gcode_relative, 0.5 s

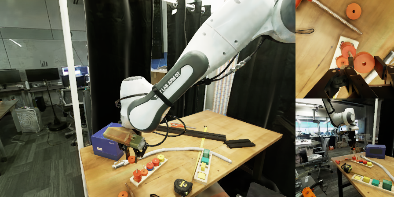R 567 169 127, 13 0 -99, 92 38 12, 36. Camera 137 472 527, 70 -66 -27, -70 -72 -5

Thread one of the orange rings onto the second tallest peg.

G91 G1 X7.0 Y-31.7 Z-43.4 A0.7 B-2.8 C0.3 S0.0
